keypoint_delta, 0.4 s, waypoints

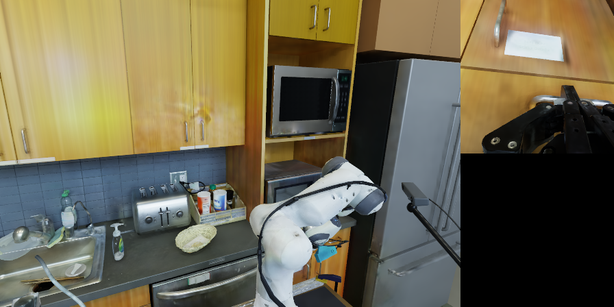R 374 842 1206, -31 83 47, -84 -1 -54, 0. Camera 899, 0 23 97, 100 0 0

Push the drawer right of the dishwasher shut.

R500500499497500498505500503
